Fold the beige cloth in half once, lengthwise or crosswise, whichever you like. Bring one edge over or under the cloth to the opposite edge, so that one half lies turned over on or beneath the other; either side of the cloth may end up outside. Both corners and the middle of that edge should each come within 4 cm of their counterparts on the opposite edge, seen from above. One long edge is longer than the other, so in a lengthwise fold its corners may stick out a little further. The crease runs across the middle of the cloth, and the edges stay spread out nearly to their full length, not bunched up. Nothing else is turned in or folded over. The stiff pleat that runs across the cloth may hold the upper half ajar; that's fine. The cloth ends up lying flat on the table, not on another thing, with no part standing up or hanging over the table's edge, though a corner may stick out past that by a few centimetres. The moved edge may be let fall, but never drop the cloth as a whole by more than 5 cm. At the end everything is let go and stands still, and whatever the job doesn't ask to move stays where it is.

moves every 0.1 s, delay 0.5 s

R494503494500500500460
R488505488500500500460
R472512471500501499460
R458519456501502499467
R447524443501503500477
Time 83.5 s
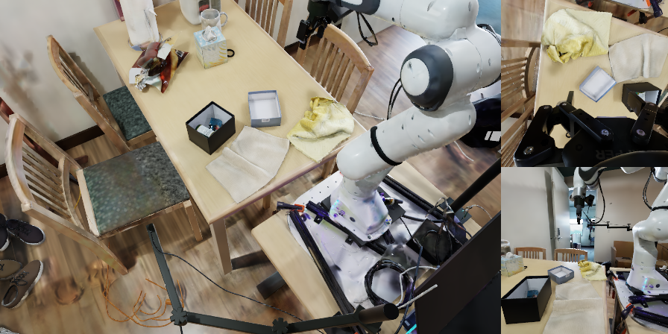C557 R554691491493600498430493429088e604618382

R443527437502504500486
R445530435503504501500
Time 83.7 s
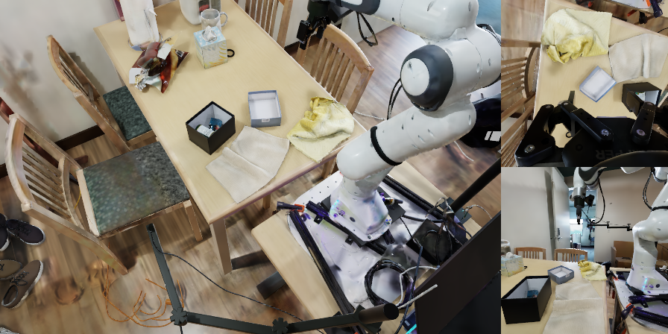C557 R554691491493600497431493428080e604618381

R446531436503504501500
R448534437503505501500
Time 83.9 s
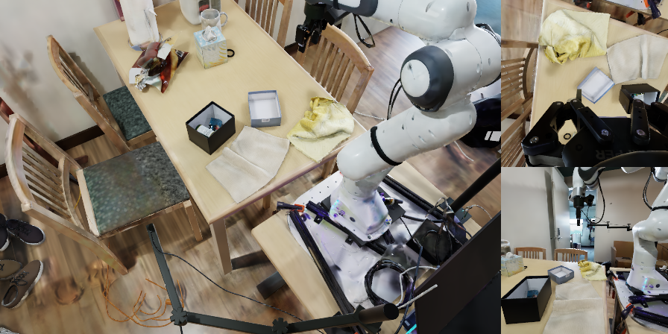C557 R550693488495600496431494428060e604618381

R449535439502505501500
R449538441502505501500
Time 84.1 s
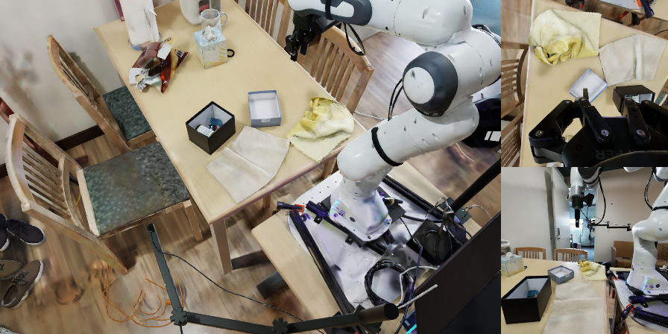C557 R542696480496600496430494429043e604619379

R449540442502505501500
R449543444501505500500
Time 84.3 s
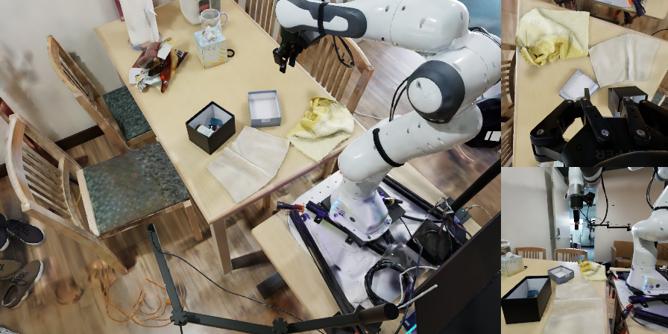C557 R535700473497600496430495429041e605619377

R449546446501504500500
R450551449500504500500
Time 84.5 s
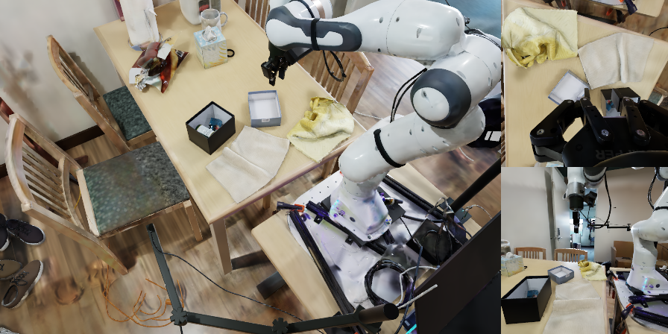C557 R526704464497600497429496430041e605620375

R450554450500504500500
R452559453500505499500
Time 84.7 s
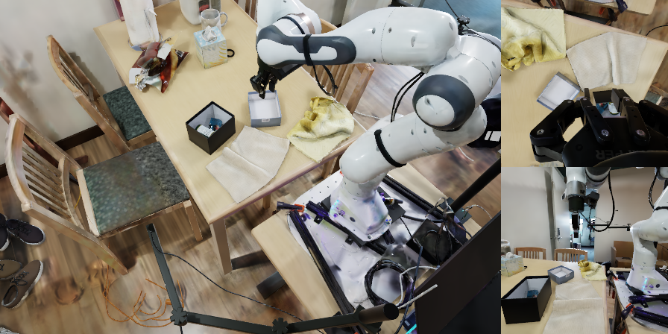C557 R516711452498600498428497431041e604620374

R454563454499505499500
R458569459499504499500
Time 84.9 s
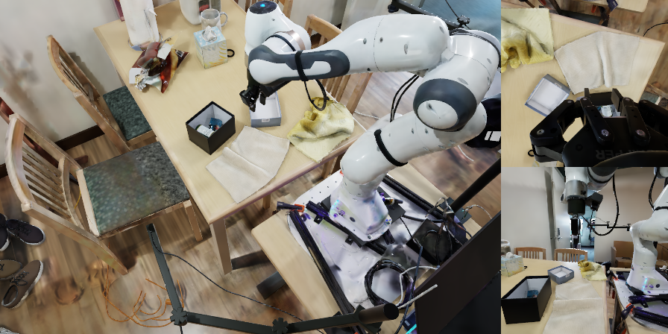C557 R508717444498600499427498432041e602619375

R461574463499504499500
R467575473
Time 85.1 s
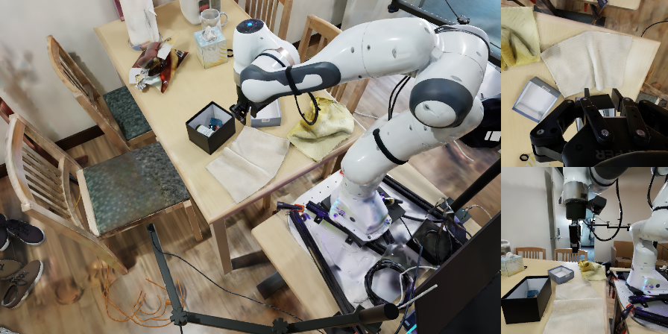C557 R501724436498600500426499433041e598618377

R472575478
R478566486
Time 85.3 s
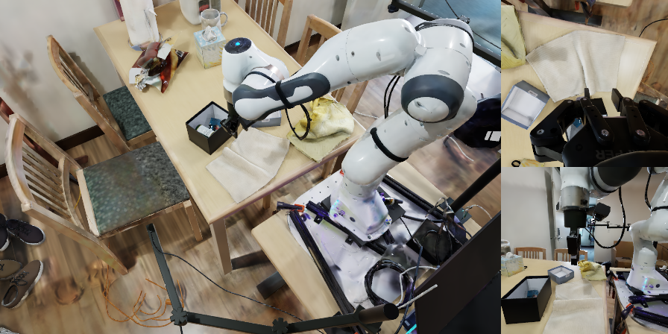C557 R495730430499600501425500434041e594618379

R483558491
R487542495
